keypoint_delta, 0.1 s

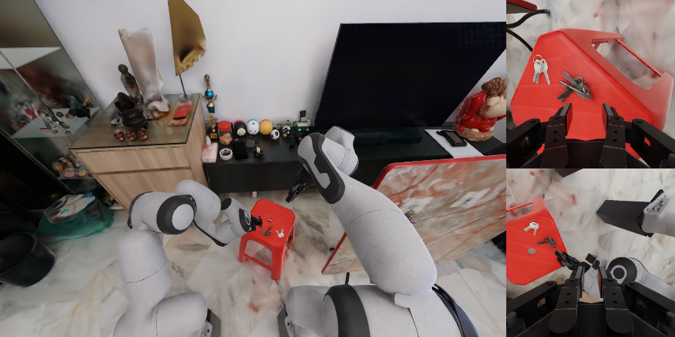R 157 655 460, -43 88 -19, -61 -44 -66, 18. L 22 1034 520, 46 88 9, -87 47 -17, 37. Camera 1101, 0 72 69, 100 0 0

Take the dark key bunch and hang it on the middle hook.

R500500500497498497503502503 L502500499503497502496502501
